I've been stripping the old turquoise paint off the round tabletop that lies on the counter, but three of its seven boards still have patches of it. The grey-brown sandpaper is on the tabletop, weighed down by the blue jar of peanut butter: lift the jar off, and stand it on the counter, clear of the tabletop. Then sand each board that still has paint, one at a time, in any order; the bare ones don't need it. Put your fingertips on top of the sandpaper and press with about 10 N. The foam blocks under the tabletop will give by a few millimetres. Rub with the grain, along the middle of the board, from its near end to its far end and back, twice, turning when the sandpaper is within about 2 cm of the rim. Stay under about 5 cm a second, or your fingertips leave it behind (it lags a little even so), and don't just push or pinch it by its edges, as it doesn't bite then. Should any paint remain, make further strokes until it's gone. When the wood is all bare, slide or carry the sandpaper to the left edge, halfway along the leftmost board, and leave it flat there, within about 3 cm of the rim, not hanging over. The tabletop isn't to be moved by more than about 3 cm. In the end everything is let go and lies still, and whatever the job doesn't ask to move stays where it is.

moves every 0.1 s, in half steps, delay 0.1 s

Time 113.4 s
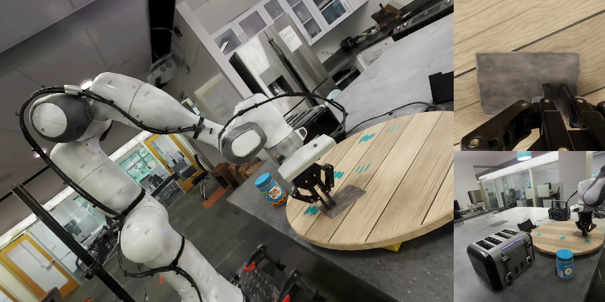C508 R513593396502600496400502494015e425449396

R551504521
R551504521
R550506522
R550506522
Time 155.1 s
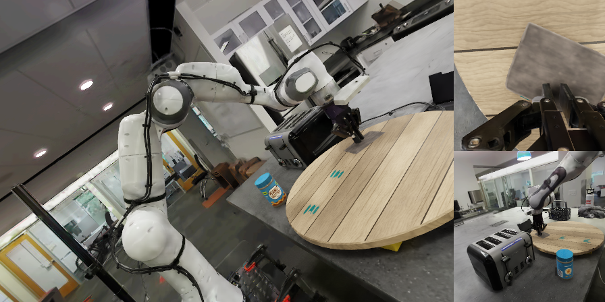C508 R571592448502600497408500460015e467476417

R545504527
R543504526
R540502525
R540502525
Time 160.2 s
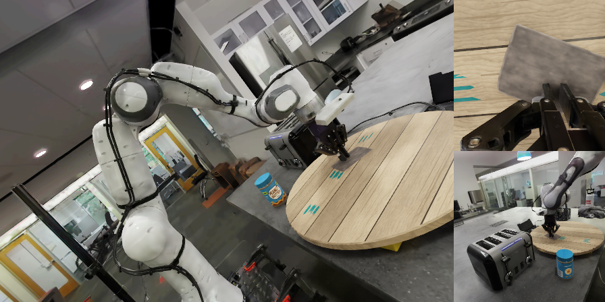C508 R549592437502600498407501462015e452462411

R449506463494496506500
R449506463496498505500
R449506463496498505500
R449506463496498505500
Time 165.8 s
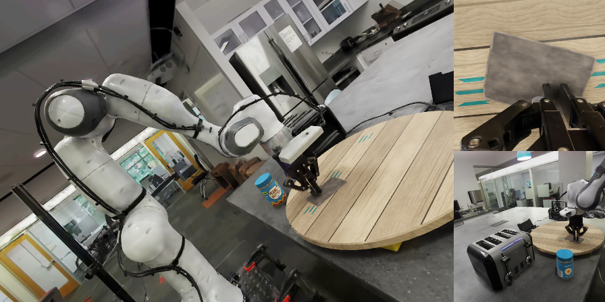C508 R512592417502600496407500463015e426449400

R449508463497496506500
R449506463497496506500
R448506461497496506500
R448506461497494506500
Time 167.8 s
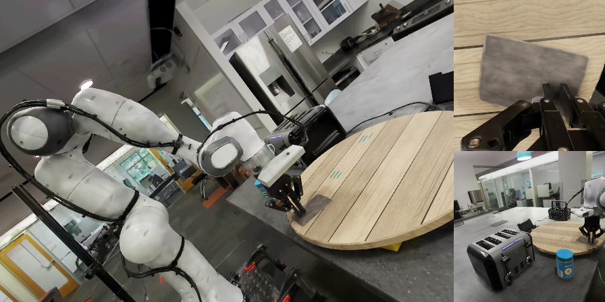C508 R494592408502600496407500463015e410447395

R491506484497496506500
R491506484497496506500
R491506484497496506500
R491506484497496506500
R491506484497496506500
R491506484497496506500
R491506484497496506500
R491506484497496506500
R491506484497496506500
R491506484497496506500
R491506484497496506500
R491506484497496506500
R491506484497496506500
R505506493497496506500
R519506501499496505500
R529506506499496505500
R540504514
R548504519
R552504523500500504500
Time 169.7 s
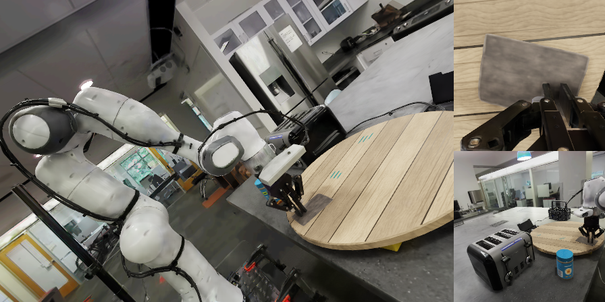C508 R495593408502600495407500463015e411447395

R556502525
R557502527
R558502529
R556502530
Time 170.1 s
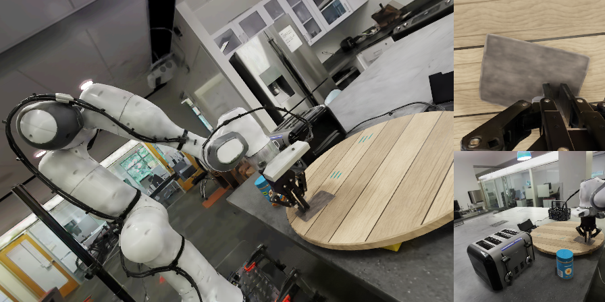C508 R499593411501600496407499463015e415448396

R556502530
R556504530
R556504533499502503500
R556504533
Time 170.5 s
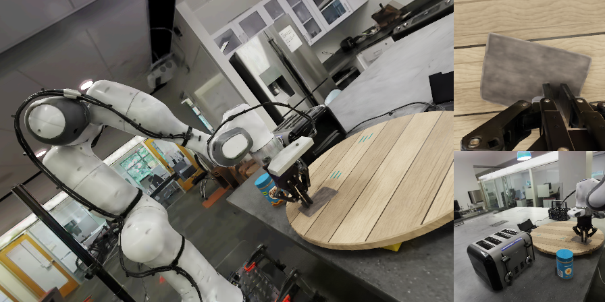C508 R503593413501600496407499463015e419448397

R557504532
R556504530
R556504530
R556504530
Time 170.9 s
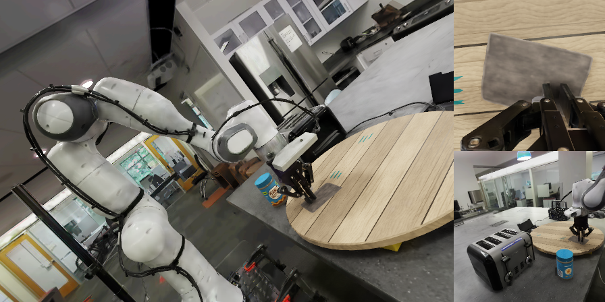C508 R507593415501600496407499463015e422449399

R556502530498504501500
R557504532
R557504532
R559504531499506503500
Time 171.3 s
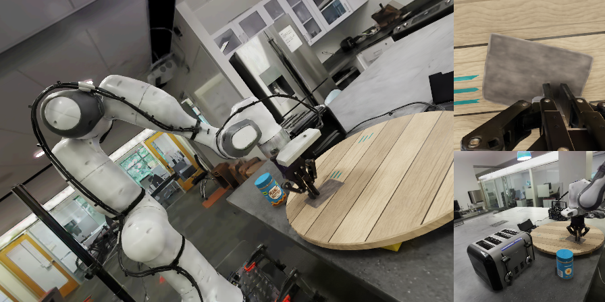C508 R511592417501600496407500463015e425449400

R558504529499506503500
R558504529
R556504530
R556504530
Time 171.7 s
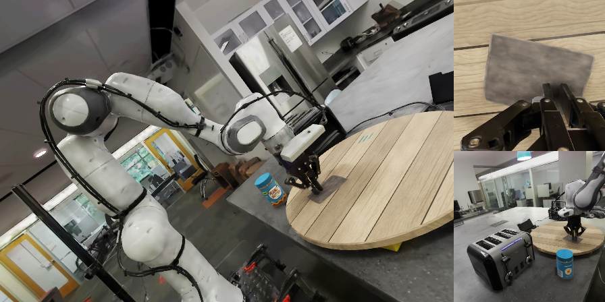C508 R516592420501600496407499464015e429450402

R556504530
R557504532
R557504532
R557504532
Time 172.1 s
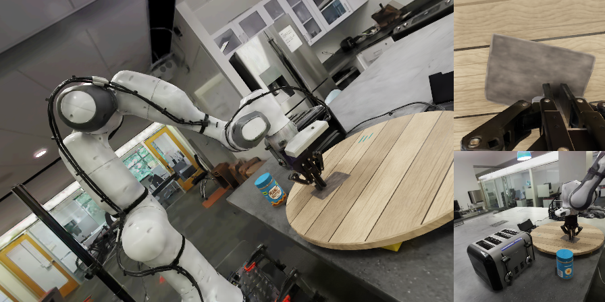C508 R520592422501600496407499465015e432451403

R557504532
R557504532
R556504530
R556504530
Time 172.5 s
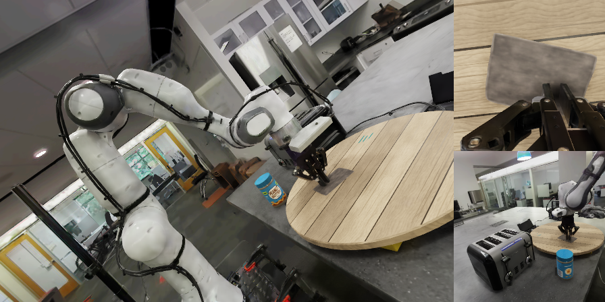C508 R524592424501600496407499465015e435452404

R556504530
R557504532
R555504531
R552504530
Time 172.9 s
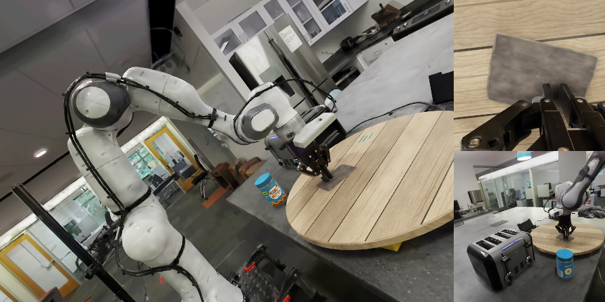C508 R528592426501600496407499464015e438454405

R548504528
R547504526
R545504527
R545504527
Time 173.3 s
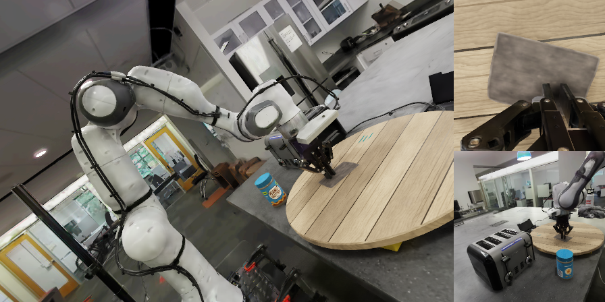C508 R531592427501600496407499464015e440455406

R542504524
R535504521
R532504519
R529504518
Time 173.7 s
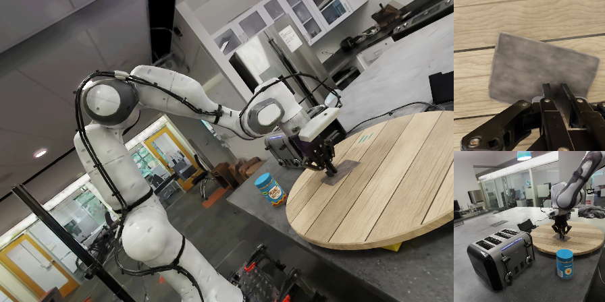C508 R533592428501600496407499464015e442455407

R528504516
R526504517
R526504517
R526504517
R526504517
R526504517
R526504517
R526504517
R526504517
R526504517
R535504521
R543504523
R551504528500504500500
R555504531
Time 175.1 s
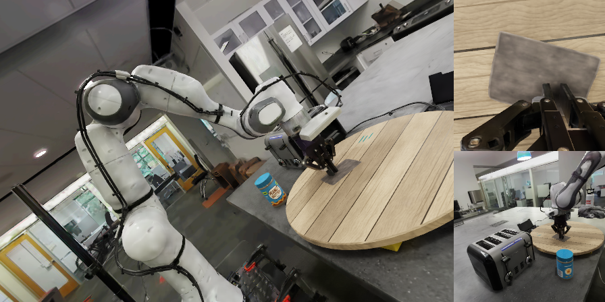C508 R534592429501600496406499465015e443456408

R556504530
R556504530
R556504530
R556504530
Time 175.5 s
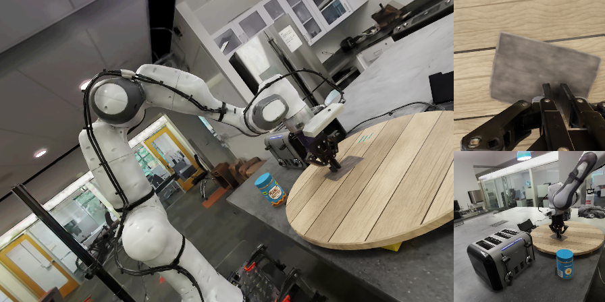C508 R538592431501600496406500465015e445457408

R556504530
R556504530
R556504530
R556504530
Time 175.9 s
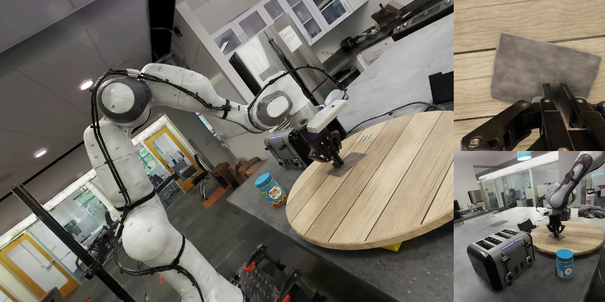C508 R542592433501600496406500465015e448459410

R556504530
R556504530
R557504532
R557504532
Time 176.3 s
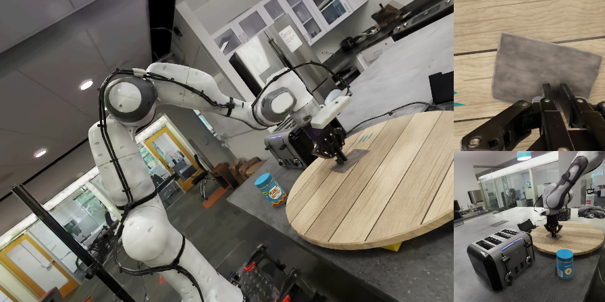C508 R547592435501600496406500465015e451461411

R556504533
R555504531
R555504531
R555504531
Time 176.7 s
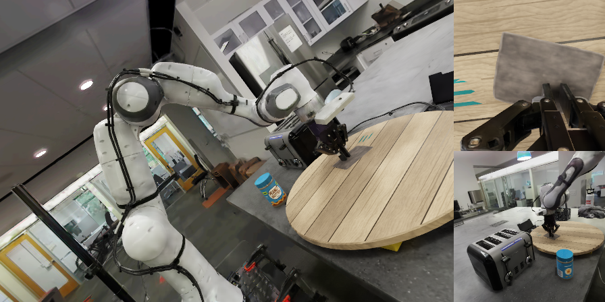C508 R551592437501600495406499465015e454463412

R556504533
R556504533
R556504533
R553504532
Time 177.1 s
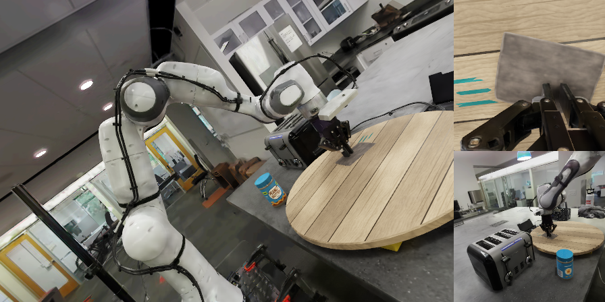C508 R555592439501600495406499465015e456465413

R553504532
R553504532
R553504532
R553504532
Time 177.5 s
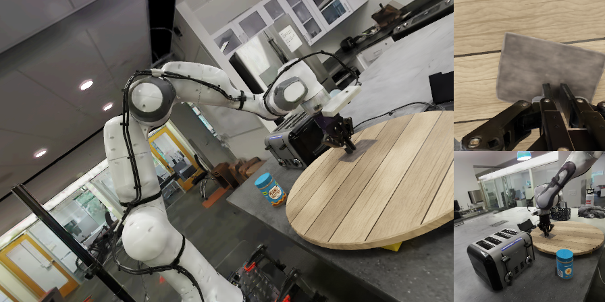C508 R559592441501600495406499465015e459468415

R553504532
R555504531
R555504531
R553504532
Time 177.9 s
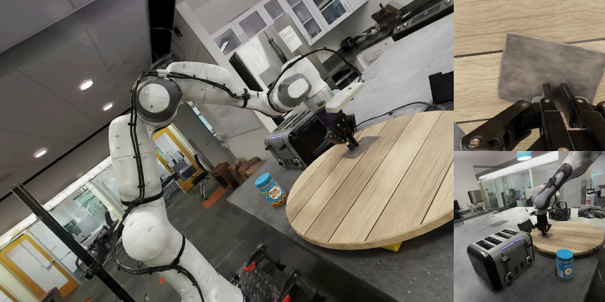C508 R564592443501600495406499465015e462471416

R553504532
R553504532
R553504532
R553504532
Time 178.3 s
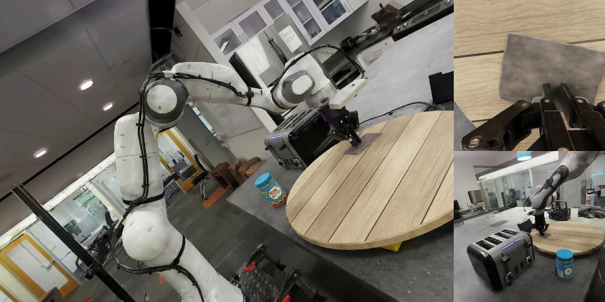C508 R567592445501600495406499465015e464473417

R552504530
R549504529
R544504528
R543504526
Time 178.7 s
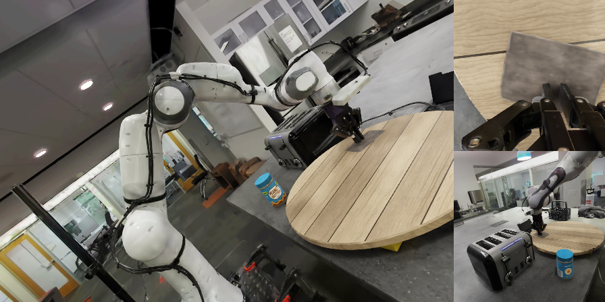C508 R572592447501600495406499465015e467477418

R541504527
R540504525
R536504523
R530504520
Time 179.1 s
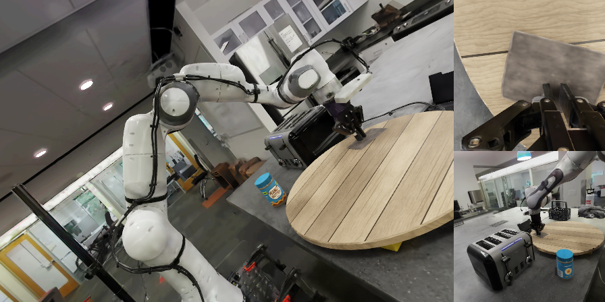C508 R574592449501600495406499465015e469479418

R526504517
R523504517
R521504516
R521504516
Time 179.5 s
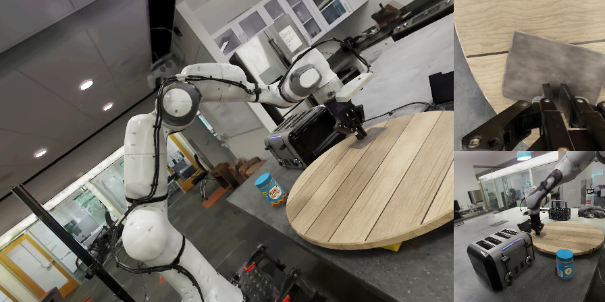C508 R575592449501600495406499465015e469480419

R521504516
R521504516
R521504516
R520504514
R518504515
R518504515
R518504515
R518504515
R518504515
R503506505
R486506496
R475508489
R465508483499502503500
R455508478
R449508472
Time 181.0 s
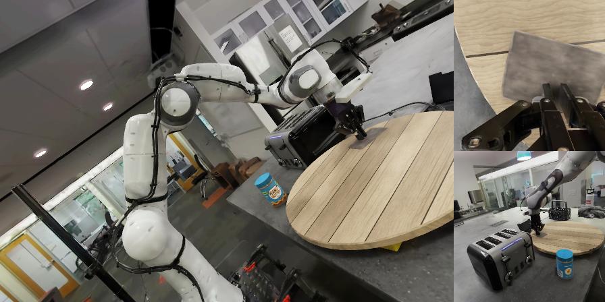C508 R574592449502600496406500465015e469479418

R444508467499502505500
R441508465497502506500
R440508463497502506500
R440508460497502506500
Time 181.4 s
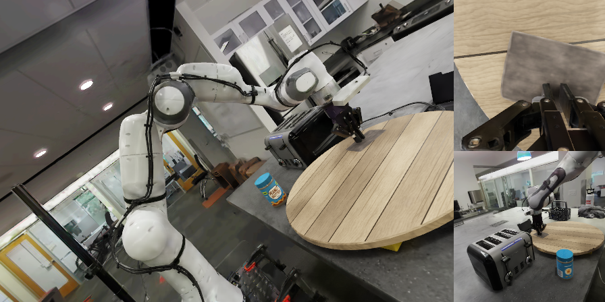C508 R571592447502600496406501465015e466475417

R440508460497502506500
R442508459497502506500
R442508459497500506500
R445508460497500506500
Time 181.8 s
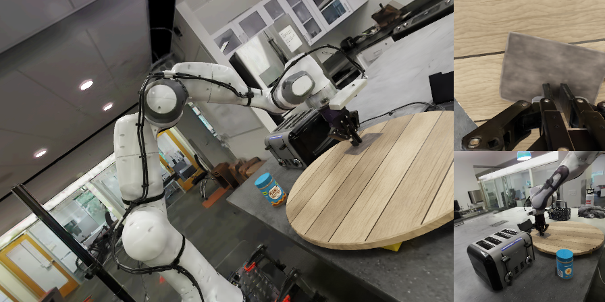C508 R566592445502600496406501466015e463472416

R443508461497500506500
R443508461497500506500
R443508461497500506500
R443508461496498505500
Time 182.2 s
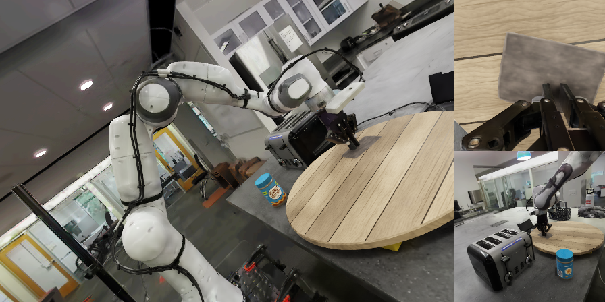C508 R562592442502600496406500466015e461470415

R447504464
R444508463496498505500
R444508463497498506500
R444508463497498506500
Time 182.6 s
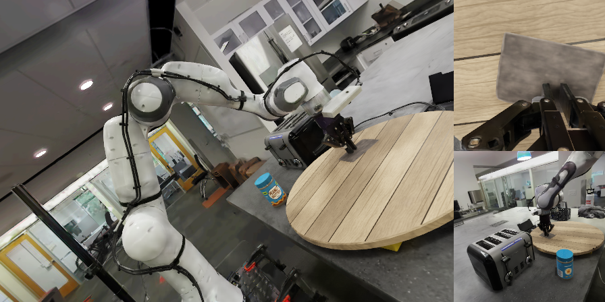C508 R558592440502600496406501467015e458467414

R444508463496498505500
R444508463496498505500
R446508462496496505500
R444508463496496505500
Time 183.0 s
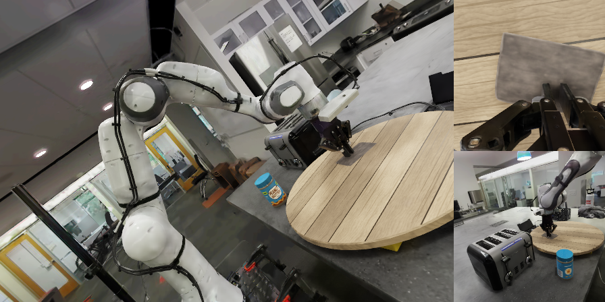C508 R554592438502600497406501467015e456465413

R446508462496496505500
R446508462494496506500
R446508462495496507500
R446508462495496507500
